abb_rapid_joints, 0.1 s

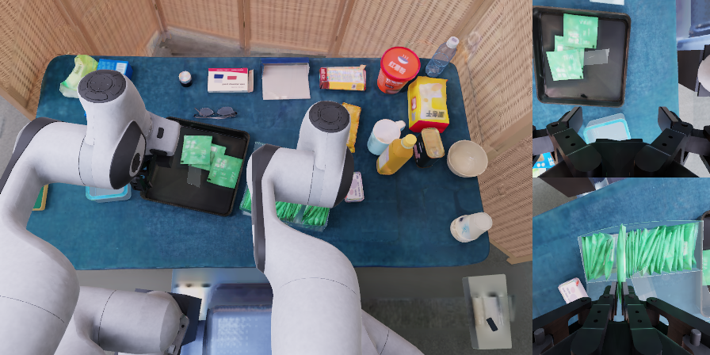R joints -28 -34 48 -150 28 122 147, 365 -114 226, -1 -2 -100, 23 97 -2, 5. L joints 0 -40 -1 -153 1 112 45, 329 250 300, -2 3 -100, -100 2 2, 85. Camera 43 -30 1143, 33 2 -94, 12 -99 2
T_ROB_R: MoveAbsJ [-28.1,-33.6,48.0,-150.1,27.9,122.2,147.0], vmax, fine, tool0;
T_ROB_R: g_MoveTo 4.8;
T_ROB_L: MoveAbsJ [0.4,-40.0,-1.0,-152.7,0.9,111.7,45.1], vmax, fine, tool0;
T_ROB_L: g_MoveTo 85.0;

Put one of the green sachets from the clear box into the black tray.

T_ROB_R: MoveAbsJ [-26.6,-31.4,50.0,-147.6,33.1,123.4,148.7], vmax, fine, tool0;
T_ROB_R: g_MoveTo 0.2;
